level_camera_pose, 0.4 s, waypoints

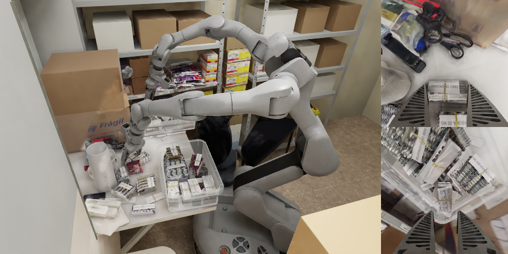R -261 756 1401, -32 94 14, -41 0 -91, 55. L -324 915 1041, -29 92 26, 67 0 74, 92. Camera 932, 0 56 83, 100 0 0
R435689600468594514459500409055 L419729510471592526567500574092

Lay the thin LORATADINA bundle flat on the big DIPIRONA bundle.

R435689600468594515460501409056 L418722512469592523560500580087
